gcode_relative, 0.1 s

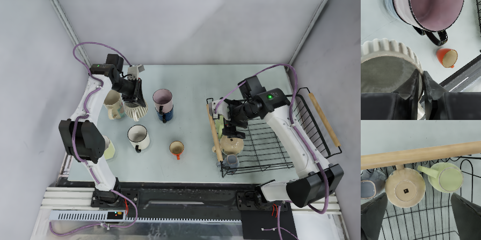R 239 -154 229, 13 55 -83, 98 3 17, 84. L 357 191 200, 22 -54 -81, -31 -83 47, 4. Camera -174 -3 966, 51 4 -86, 2 -100 -3

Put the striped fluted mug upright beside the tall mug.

T1 G91 G1 X-0.7 Y-1.0 Z-5.1 A-0.3 B0.5 C0.5 S84.6
T2 G91 G1 X4.4 Y0.2 Z-10.3 A0.5 B-0.5 C-0.5 S0.0
